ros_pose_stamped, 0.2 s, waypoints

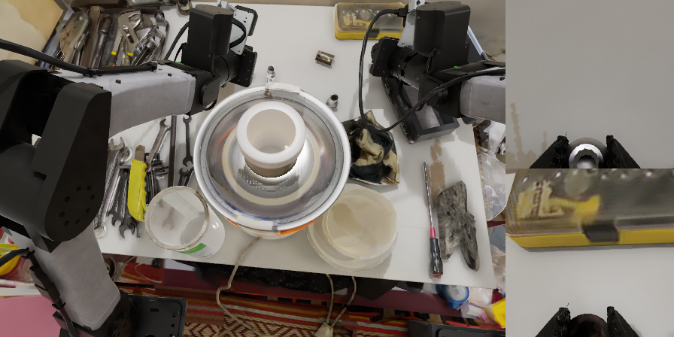R 544 -129 48, 75 22 -62, 9 -97 -24, 21. L 520 149 50, 74 -24 -63, -30 -95 0, 22. Camera 86 67 600, 32 7 -94, 9 -100 -4
right_pose: {position: {x: 0.5443, y: -0.1289, z: 0.0480}, orientation: {x: -0.901, y: 0.007, z: -0.414, w: 0.128}}
right_gripper: {position: 0.0213}
left_pose: {position: {x: 0.5202, y: 0.1489, z: 0.0505}, orientation: {x: 0.891, y: -0.138, z: 0.427, w: 0.066}}
left_gripper: {position: 0.0220}

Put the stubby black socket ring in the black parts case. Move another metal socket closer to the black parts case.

right_pose: {position: {x: 0.5275, y: -0.1576, z: 0.0812}, orientation: {x: -0.882, y: 0.052, z: -0.448, w: 0.138}}
right_gripper: {position: 0.0149}
left_pose: {position: {x: 0.5184, y: 0.1481, z: 0.0465}, orientation: {x: 0.893, y: -0.141, z: 0.421, w: 0.066}}
left_gripper: {position: 0.0154}
